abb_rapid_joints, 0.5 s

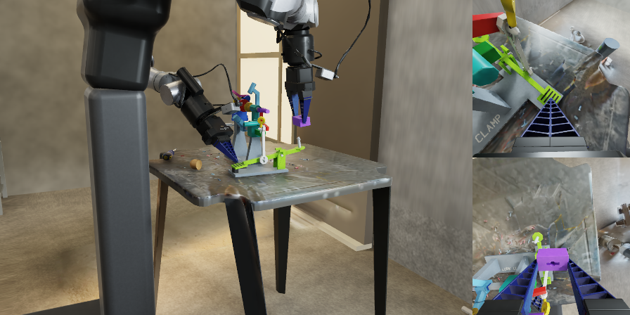R joints -73 -38 62 -77 -68 83 -29, 445 -118 162, 14 -1 -99, -12 -99 -1, 52. L joints -18 32 -62 -105 9 33 67, 266 -57 47, 39 -65 -65, -81 -58 9, 0. Camera -218 -1180 325, 39 90 -22, 92 -40 0
T_ROB_R: MoveAbsJ [-72.7,-37.5,61.5,-77.3,-67.5,82.6,-28.8], vmax, fine, tool0;
T_ROB_R: g_MoveTo 51.9;
T_ROB_L: MoveAbsJ [-17.9,32.4,-62.2,-104.5,8.7,33.1,66.7], vmax, fine, tool0;
T_ROB_L: g_MoveTo 0.0;

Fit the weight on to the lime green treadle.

T_ROB_R: MoveAbsJ [-75.2,-29.3,63.8,-67.3,-65.5,80.0,-33.4], vmax, fine, tool0;
T_ROB_R: g_MoveTo 10.9;
